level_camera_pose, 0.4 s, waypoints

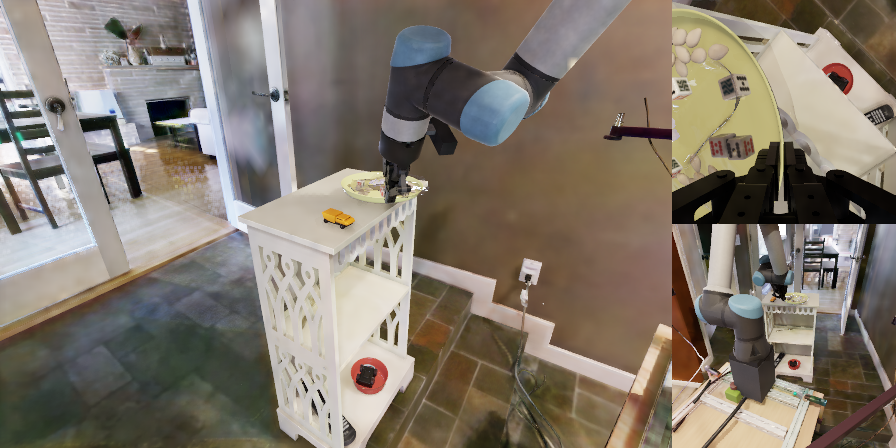R 103 230 631, -5 90 43, 11 44 -89, 3. Camera 278, -2 42 91, 100 4 0
R526557408495590543511544411003

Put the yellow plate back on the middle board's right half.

R552557382501590543498543410000
